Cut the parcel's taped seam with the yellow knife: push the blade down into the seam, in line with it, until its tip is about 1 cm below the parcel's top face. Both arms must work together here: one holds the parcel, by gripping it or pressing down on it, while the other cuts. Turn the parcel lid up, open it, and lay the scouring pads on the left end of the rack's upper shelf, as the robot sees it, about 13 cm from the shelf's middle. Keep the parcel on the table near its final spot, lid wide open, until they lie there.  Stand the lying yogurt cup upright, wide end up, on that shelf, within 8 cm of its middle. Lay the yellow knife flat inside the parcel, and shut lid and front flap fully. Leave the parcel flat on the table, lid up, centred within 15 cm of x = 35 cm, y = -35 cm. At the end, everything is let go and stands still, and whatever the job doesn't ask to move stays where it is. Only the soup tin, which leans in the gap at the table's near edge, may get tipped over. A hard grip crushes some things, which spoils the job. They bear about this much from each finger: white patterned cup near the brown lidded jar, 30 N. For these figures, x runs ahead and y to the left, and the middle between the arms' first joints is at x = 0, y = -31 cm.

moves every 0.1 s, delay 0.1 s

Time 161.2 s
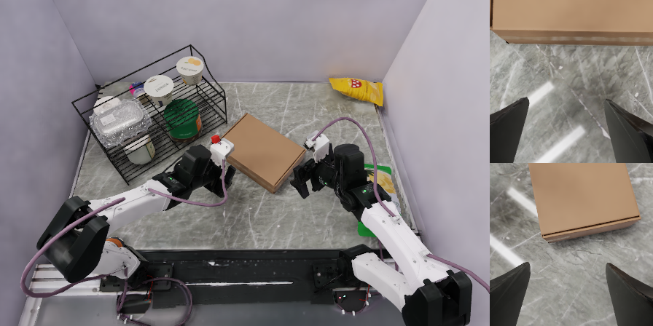C559 R543699366445553564576502564086 L484714373547563562579501438085

R499503498
R499504498
R499503498
R499503498
R499503498
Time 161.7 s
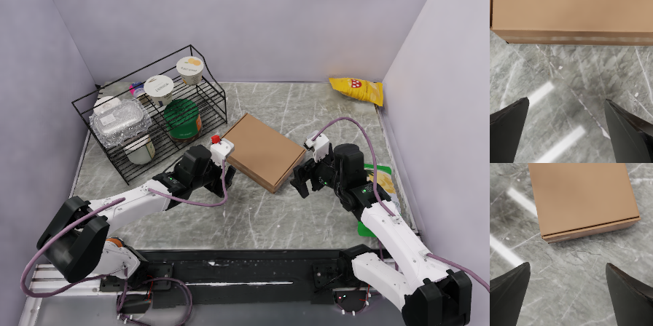C559 R543699366445553564576502564086 L484714373547563562579502438085

R499502498
R500502498
R500502498
R500502499
R500502498
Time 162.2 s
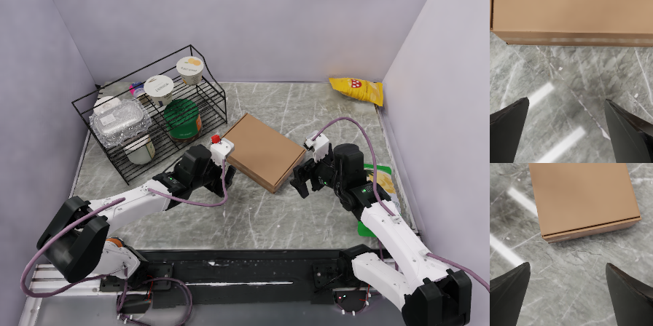C559 R542699366444553564576502565086 L484714373547562562579502438085

R501502499
R501502499
R501502499
R500502499
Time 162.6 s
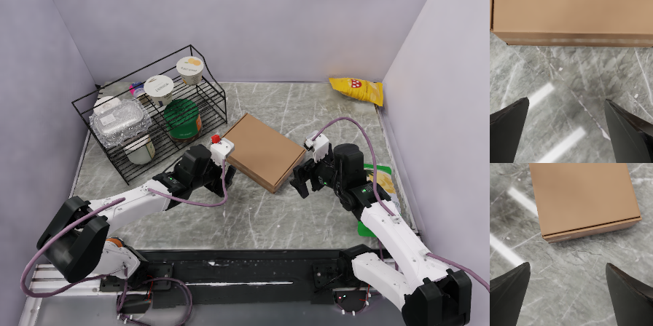C559 R542699366444553564576502565086 L484714373547562562579502438085

R500502499
hold
hold
hold
